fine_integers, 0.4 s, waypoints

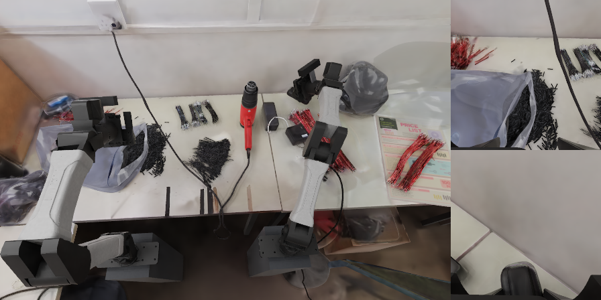R 629 -417 82, 73 40 -55, 55 -82 13, 50. L 331 270 216, 71 0 -70, 1 -100 1, 74. Camera -109 -43 877, 50 -3 -87, -6 -100 1
62861,-41718,8209,-24891,-8502,-13888,4973,33094,27001,21563,28917,268,12087,7400

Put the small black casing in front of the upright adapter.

62020,-42434,12105,-24738,-8417,-14424,776,33093,26971,21557,28905,281,12077,7400
